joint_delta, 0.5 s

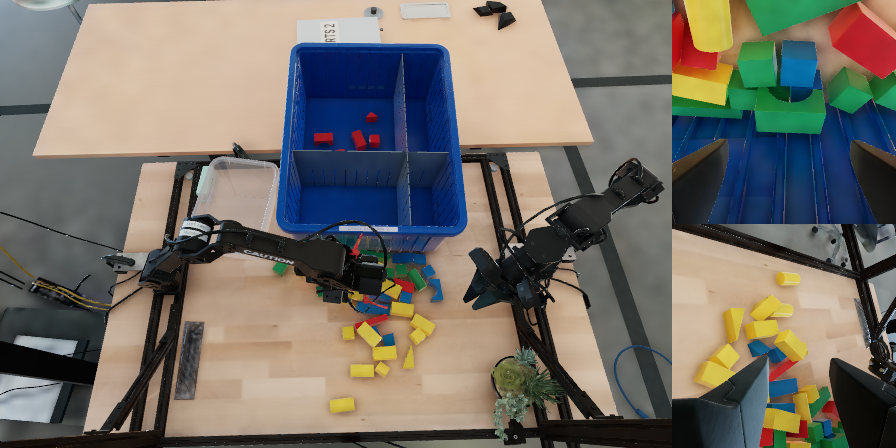R joints 32 34 37 -38 1 -58, -122 -253 226, -43 70 -57, 21 69 69, 30. L joints -9 127 108 -70 -30 89, 16 16 110, 49 -10 -87, 15 99 -3, 67. Camera -334 20 1026, 44 0 -90, -2 -100 -1

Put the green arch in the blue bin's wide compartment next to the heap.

R500500500500500500501 L506508481521504525501
